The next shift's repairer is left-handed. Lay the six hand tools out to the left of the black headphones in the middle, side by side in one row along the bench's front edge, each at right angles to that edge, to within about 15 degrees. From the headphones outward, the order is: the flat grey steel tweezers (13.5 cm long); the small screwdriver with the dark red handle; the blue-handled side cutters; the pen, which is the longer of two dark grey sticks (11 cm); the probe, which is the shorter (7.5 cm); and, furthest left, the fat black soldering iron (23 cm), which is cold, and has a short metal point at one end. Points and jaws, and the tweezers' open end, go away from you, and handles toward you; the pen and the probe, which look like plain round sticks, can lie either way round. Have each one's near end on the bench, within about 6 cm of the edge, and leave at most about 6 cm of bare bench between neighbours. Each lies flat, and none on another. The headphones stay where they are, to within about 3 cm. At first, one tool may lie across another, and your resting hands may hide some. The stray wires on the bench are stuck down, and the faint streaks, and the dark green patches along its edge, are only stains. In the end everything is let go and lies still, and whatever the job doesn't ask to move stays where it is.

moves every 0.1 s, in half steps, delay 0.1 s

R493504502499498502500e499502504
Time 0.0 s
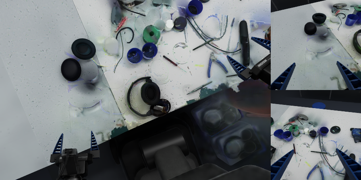C594 R598652284453561564581501559101e641636182 L460682209493559581600503506101e508625106

R471512505494496504500e496506518
R441526508489492509500e492510537
R411536508484484511500e489514553
R389546505479480512500e484516568
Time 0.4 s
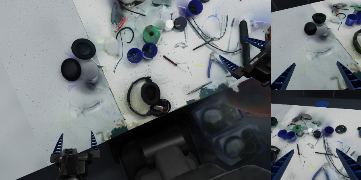C594 R588658285446563556577511563101e639638189 L460682209493559581600503506101e508625106

R372552500476478509500e478514579
R361562488473474504500e475510589
R363568476473470498500e471502596
R374574467472470489500e467496599
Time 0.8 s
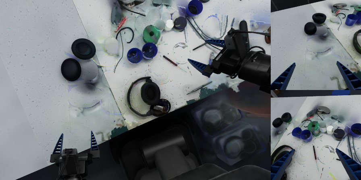C594 R561671283436569533565527571101e634639205 L460682209493559581600503506101e508625106

R394578463475472479500e462488601
R419580465482472471500e461480599
R452582474487476464500e463474593
R484578486493482458500e463468587
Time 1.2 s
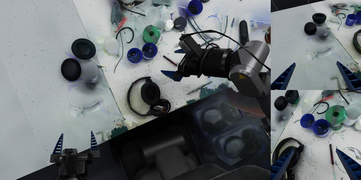C594 R545686276445582512558528577101e628637222 L460682209493559581600503506101e508625106

R509570503497486457500e466464577
R528560518503490459500e469464568
R541546530507494460500e473464556
R542532531507496466500e477470545
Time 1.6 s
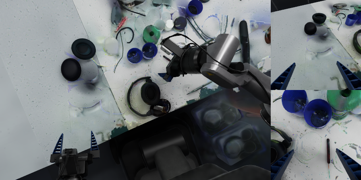C594 R549702277474596507558510581101e622630237 L460682209493559581600503506101e508625106

R536518531508498475500e486476531
R525510521505498485500e492486518
R510502509502498494500e497494508
R501500504
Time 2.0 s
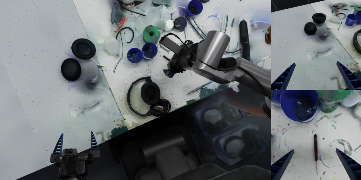C594 R555705281486598510558501582101e619626242 L460682209493559581600503506101e508625106

hold
hold
hold
hold
R500504500500500500460
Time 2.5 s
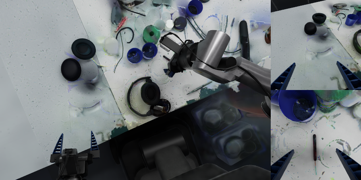C594 R555705281486599510557500582101e619626242 L460682209493559581600503506101e508625106

R501506498500500500460
R503508497500500500460
R503510497500500500463e507488511
R504510495500500500475e508484513
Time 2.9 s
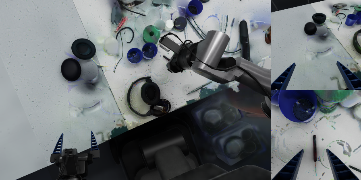C594 R554706280485598509558501582040e619626243 L460682209493559581600503506101e508625106

R506508502501500498490
R502508501
R500508500
R500508500
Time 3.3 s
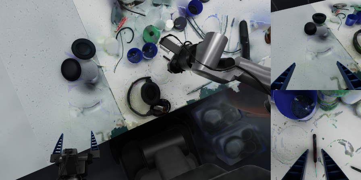C594 R555708281486599510558500582030e620624244 L460682209493559581600503506101e508625106

R500508500e501490509
R501508498e503488511
R503508503
R501506503
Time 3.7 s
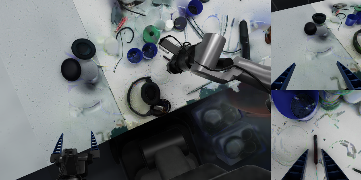C594 R555709281486598510558500582030e620624245 L460682209493559581600503506101e508625106

R500506500
R498508499
R501506498
R503506499
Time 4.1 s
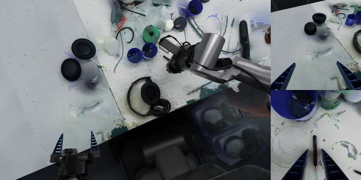C594 R555711281486599510558500582030e619624245 L460682209493559581600503506101e508625106

R502508501e500494506
R503508499e500492506
R500500500
hold
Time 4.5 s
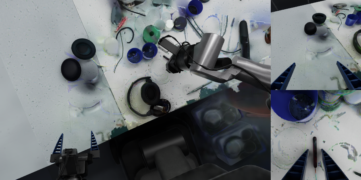C594 R554711281485598510557500582030e619623246 L460682209493559581600503506101e508625106

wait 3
R500500500
hold
R500500500502500501470
R500500500502500501470
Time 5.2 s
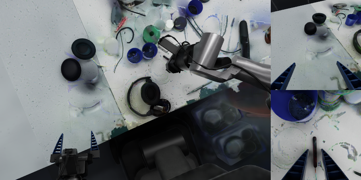C594 R554711281486598510558500582015e619622246 L460682209493559581600503506101e508625106

R500500500500500500485
R502500501500500500492
R502500501500500500492
R500500500500500500492
R500482500
R500464500
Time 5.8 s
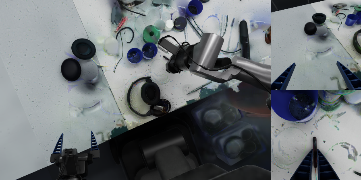C594 R554710281486599510558500582008e619622246 L460682209493559581600503506101e508625106

R499428485500486500492
R501402466500470500492
R498434480507446498492e526448530
R496478499512430496492e510452528
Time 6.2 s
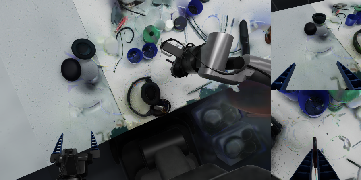C594 R555696276485599507538499593008e624616249 L460682209493559581600503506101e508625106

R501498503513426494492
R499496504512426496492
R499496502513426494492
R499498502513426494492
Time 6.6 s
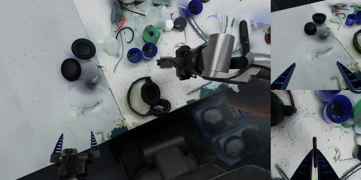C594 R555696276485599508481489598008e625610253 L460682209493559581600503506101e508625106

R498498499505460497492
R500498500501492498492
R497498501
hold
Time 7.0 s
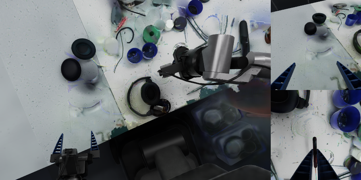C594 R555696276485599508464488593008e625608254 L460682209493559581600503506101e508625106

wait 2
R503520446492482499492e508506494
R517556339477450499492e518520483
R528564307471446499492e522524478
R522536387482474498492e513516487
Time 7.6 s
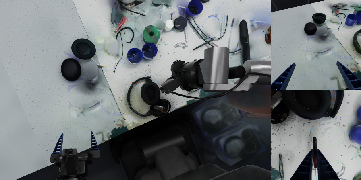C594 R556702257485599495444496583008e627610253 L460682209493559581600503506101e508625106

R506506477496494501492
hold
hold
hold
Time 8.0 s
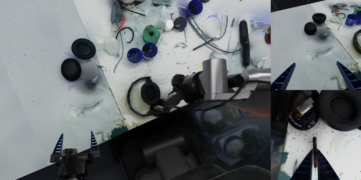C594 R558705249486598489438500578008e628611251 L460682209493559581600503506101e508625106

hold
R500506500
R500514500
R501520498
R501522496
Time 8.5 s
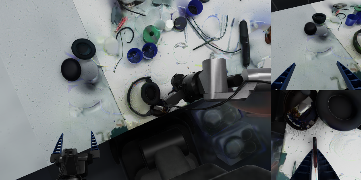C594 R558706249486598489438499579008e628612251 L460682209493559581600503506101e508625106

R503520497
R503518497
R501514498
R501512496
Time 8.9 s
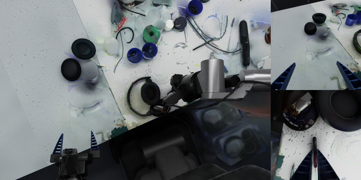C594 R558709249486598489438500579008e627614250 L460682209493559581600503506101e508625106

R503508497501500498515
R503504497501500498515
R501502498498500499512
hold
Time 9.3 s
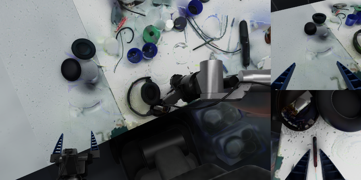C594 R558710249486598489439500579022e627614250 L460682209493559581600503506101e508625106

hold
hold
hold
R500482500
R500464500
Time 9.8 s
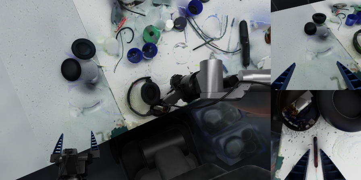C594 R558710248486598489439501579023e627613250 L460682209493559581600503506101e508625106

R516430516501516496507
R534406530501530490507
R521438526504518495500
R502480513
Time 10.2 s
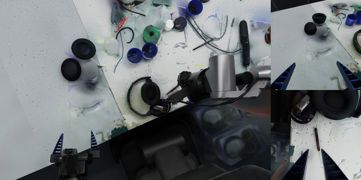C594 R562696252489599491450502586029e631607252 L460682209493559581600503506101e508625106

hold
hold
hold
R520500515499510496500e508490501
R567498552499540489500e532468500
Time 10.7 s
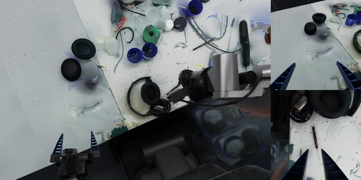C594 R564696253490599491452503588029e634604252 L460682209493559581600503506101e508625106

R620490595499572483500e556438497
R658474622504594480500e568418491
R663458624508600482500e569414483
R642452600508586488500e556426478
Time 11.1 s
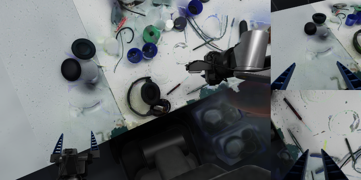C594 R592691274498600496514504599029e644593251 L460682209493559581600503506101e508625106

R592462564508554494500e535450482
R539482528505520497500e515478492
R507496504
hold
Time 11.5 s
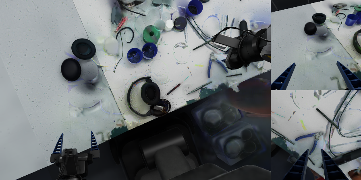C594 R604686282500600500537500593029e650585249 L460682209493559581600503506101e508625106

hold
hold
L506502506501500498500e499504504
L523508525503504492500e494512511
L550514552505508485500e487526525
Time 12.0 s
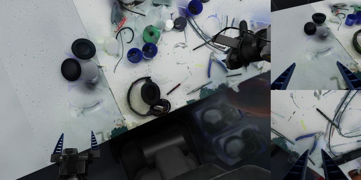C594 R604686282500600500537500593029e650585249 L462683211495558581600501505101e507627108

L576518576506514477500e481538538
L603518595506520470500e477546551
L631514608506524468500e472550565
L656506615504532468500e470552577
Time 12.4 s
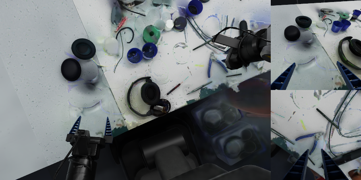C594 R604686282500600500537500593029e650585249 L482687229517554582598481492101e502635118

L678498611500538468500e468552591
L692490601496544473500e469546601
L704486582492550479500e469540612
L704486559489552488500e471530619
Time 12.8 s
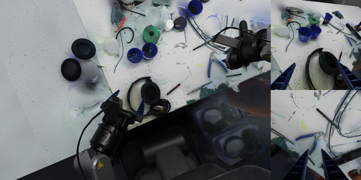C594 R604686282500600500537500593029e650585249 L521686248551551569585461466101e496644137

L696492533488554498500e474520622
L676500508485554508500e478508623
L649512488483550520500e480498624
L617526478486546529500e484486619
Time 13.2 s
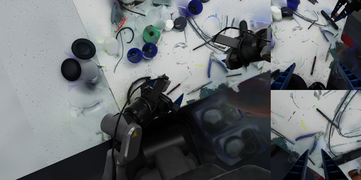C594 R604686282500600500537500593029e650585249 L557687251569561540570458443101e492646161

L581538472489542539500e490478613
L544546475494536544500e495470606
L513546485497530547500e496466596
L487546496501522549500e499464586
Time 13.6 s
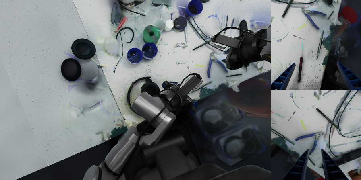C594 R604686282500600500537500593029e650585249 L568697245554582518564473428101e490641183

L470538507506516546500e501464572
L462532513506512540500e501466559
L463522517506508534500e503470547
L469514517506506525500e504478533
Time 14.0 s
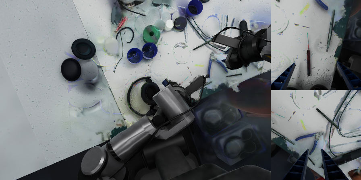C594 R604686282500600500537500593029e650585249 L560704247530594517563494422101e490635195

L481506513506504515500e500486519
L492502506503502505500e499494508
hold
hold
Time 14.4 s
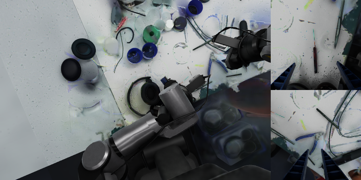C594 R604686282500600500537500593029e650585249 L559704249525595519561500421101e490633199

hold
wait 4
L500504500500500500460
L500508500500500500460
L498508499500500500460
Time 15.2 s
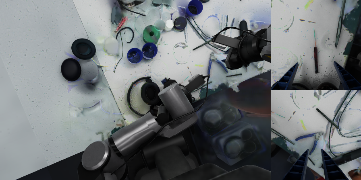C594 R604686282500600500537500593029e650585249 L558705249525595519561500421068e490632199

L501508498500500500462e489480522
L501510498500500500475e487476525
L495508503501500503490
L497508501
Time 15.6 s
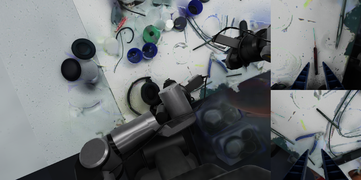C594 R604686282500600500537500593029e650585249 L558707249525595519562500421030e488630202

L500508500
L501510498e498488512
L503510499e497486516
L497508501
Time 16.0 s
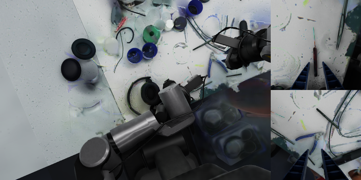C594 R604686282500600500537500593029e650585249 L558709249525595519562500421030e488629202

L500508500
L500508500
L501508498
L503506497
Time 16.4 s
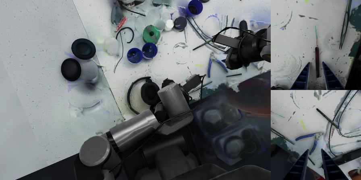C594 R604686282500600500537500593029e650585249 L557710249524595519562500422030e488628203

L505508497e501492509
L505508497e501492509
L499508497
L499510497
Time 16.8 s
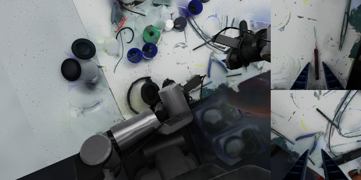C594 R604686282500600500537500593029e650585249 L559711249525595520562500421030e488627204

L500500500
L500500500500500500500
L501504498
hold
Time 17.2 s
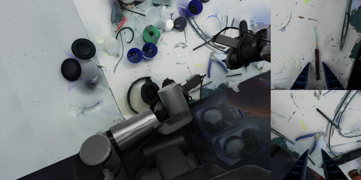C594 R604686282500600500537500593029e650585249 L558711250525595520562500421030e488627204

hold
L503500499
hold
L503500499500500500470
L503500499500500500470
L501500498500500500484
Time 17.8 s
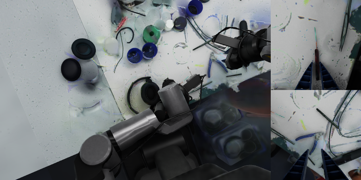C594 R604686282500600500537500593029e650585249 L558711250525595520562500421008e488627204

L501500498500500500492
L501500498500500500492
L501500498500500500492
L501482498
L501464498
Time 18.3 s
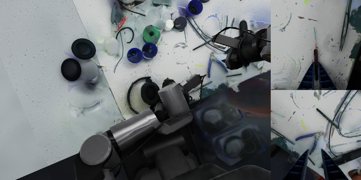C594 R604686282500600500537500593029e650585249 L559710249525595519562500421008e486626204

L480430496497486495492
L463406486494472492492
L440410476497468491492e415464489
L430424464497468491492e406460477
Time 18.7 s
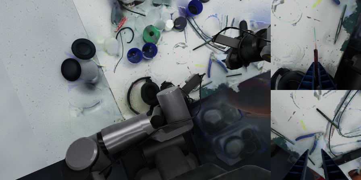C594 R604686282500600500537500593029e650585249 L553696246526594520572495431008e479624203

L416432462496468494492
L420430461496466494492
L453460476499480497492
L487488496e483480501
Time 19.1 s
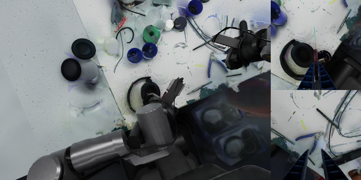C594 R604686282500600500537500593029e650585249 L537682238525594524586490450008e462617197

Le495484509
hold
hold
hold
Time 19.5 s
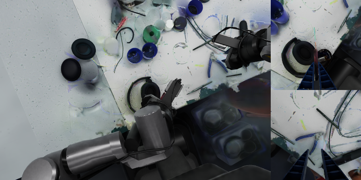C594 R604686282500600500537500593029e650585249 L537682238525594524586490450008e460617195

L496502501500498500492e497502495
L484508497499490497492e491514476
L466518493499478496492e483528448
L447528487500468494492e477538423
L432536477499462496492e476540401
L415544465498456499492e480538388
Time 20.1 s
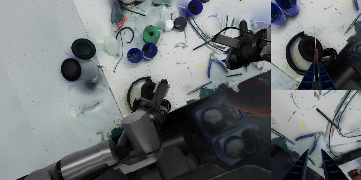C594 R604686282500600500537500593029e650585249 L529686237523593529593488466008e457621185

L401546450497454503492e484528377
L390544436496454507492e487518374
L391540428494456511492e492506377
L397534424494462513492e498496390
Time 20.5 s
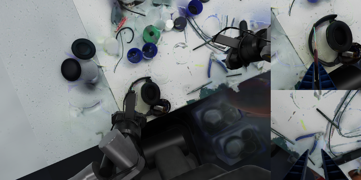C594 R604686282500600500537500593029e650585249 L508694227509594533600491498008e454626161

L412524429496470513492e500488405
L433516442496478511492e500486429
L462508462498488506492e501490458
L484502484e500494481
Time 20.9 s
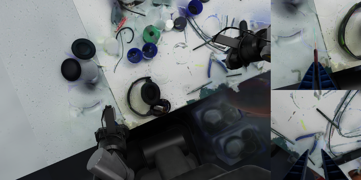C594 R604686282500600500537500593029e650585249 L491699214495595531598500517008e454625144

L497500497
hold
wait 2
R496512492500490500500e500502500
R485538470501462504500e497506501
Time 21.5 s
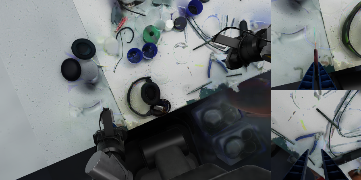C594 R604687282500600500535500594029e649585249 L490699213494595530598500519008e454624142

R470566431501428509500e497510501
R462578393498410514500e496514501
R457570370494408519500e496514501
R464552374494424519500e496512501
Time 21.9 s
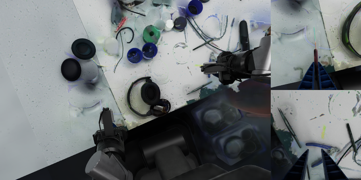C594 R597699266491600499483500599029e649587249 L490699213494595531598500519008e454624142

R479530411494452513500e497508501
R492510461496480505500e497504501
R497500495
hold
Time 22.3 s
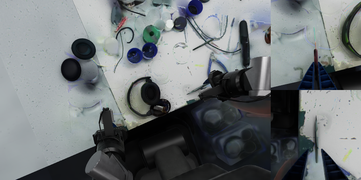C594 R593705252484598492455500589029e649588249 L490699213494595531598500519008e454624142

hold
hold
R500504500 L500510500500492500492
R499508502 L500518500500484500492
R500512500 L503524499498482499492
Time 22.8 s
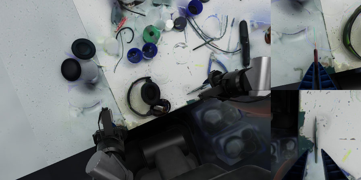C594 R592705252484598492455500589029e648588249 L490700214492595531597500524008e457626141

R500512500500498500500 L503526497498484499492e546536482
R501512498 L503526497498484499492e554538476
R501512498 L504526495498482499492
R501512496 L501524498498488499492
